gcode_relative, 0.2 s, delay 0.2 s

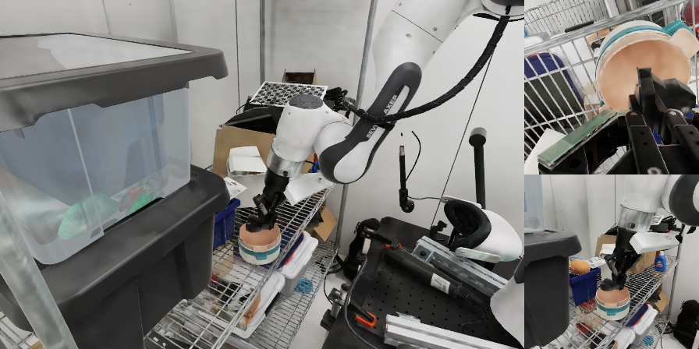R 594 52 142, 27 -1 -96, 21 98 5, 15. Camera 219 621 650, 50 -72 -49, -82 -57 0

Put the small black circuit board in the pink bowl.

G91 G1 X1.4 Y1.1 Z-18.3 A0.0 B0.0 C0.0 S0.0
